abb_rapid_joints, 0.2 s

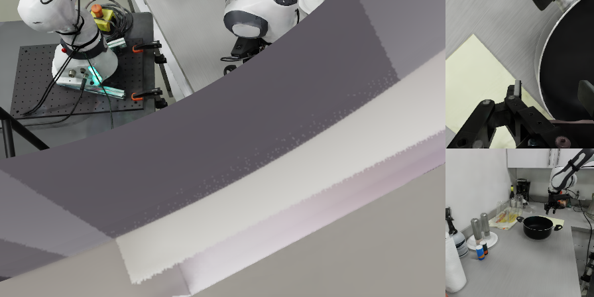R joints -22 21 5 -119 -4 142 14, 567 -162 165, 1 0 -100, 46 89 1, 64. Camera 366 -777 1100, 4 38 -92, 100 -9 0
MoveAbsJ [-21.7,21.5,5.4,-119.3,-3.7,141.5,13.6], vmax, fine, tool0;
g_MoveTo 63.8;

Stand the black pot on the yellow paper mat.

MoveAbsJ [-21.6,21.7,5.4,-119.4,-3.7,142.0,13.6], vmax, fine, tool0;
g_MoveTo 64.5;
